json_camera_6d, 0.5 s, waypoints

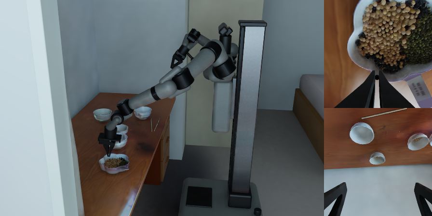R 66 -253 2079, -56 78 29, -12 27 -96, 89. L -248 214 1627, -11 94 33, 99 10 4, 5. Camera 845, 0 -94 -34
{"right": {"position": [0.066, -0.253, 2.079], "rotation": [0.822, 0.566, 0.052, -0.123, 0.266, -0.956], "gripper": 0.089}, "left": {"position": [-0.248, 0.214, 1.627], "rotation": [-0.005, -0.334, 0.942, 0.994, 0.100, 0.041], "gripper": 0.005}}

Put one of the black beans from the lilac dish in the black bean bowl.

{"right": {"position": [0.066, -0.253, 2.079], "rotation": [0.822, 0.566, 0.052, -0.123, 0.266, -0.956], "gripper": 0.089}, "left": {"position": [-0.243, 0.132, 1.808], "rotation": [0.002, -0.339, 0.941, 0.994, 0.105, 0.036], "gripper": 0.002}}
